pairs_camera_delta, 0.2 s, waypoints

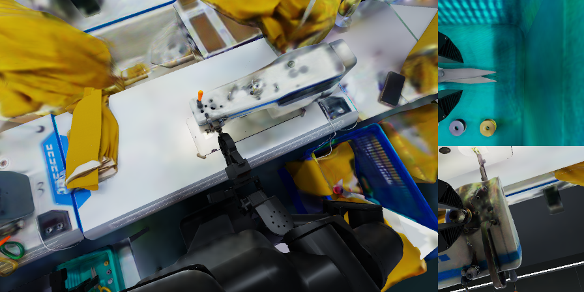R 15 -28 597, -39 -90 20, 26 -31 -92, 17. L -618 659 853, 0 21 98, 94 -34 8, 35. Camera 699, 0 -21 -98

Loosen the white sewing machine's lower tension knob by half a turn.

R: position x=-2 y=+1 z=+0 rotation rx=+5.9 ry=+13.2 rz=-3.2 grip=-17 | L: position x=+0 y=+0 z=+0 rotation rx=+0.0 ry=-0.1 rz=+0.0 grip=+1
